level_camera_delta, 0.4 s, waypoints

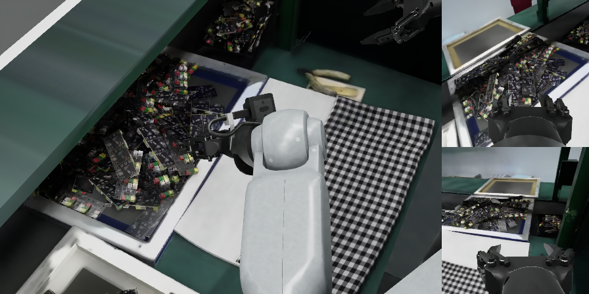R 279 671 857, -81 56 18, 23 1 97, 89. L -38 757 645, -48 63 61, 86 20 48, 58. Camera 889, 0 77 64, 100 0 0

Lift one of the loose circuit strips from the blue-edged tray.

L490521532498501500499
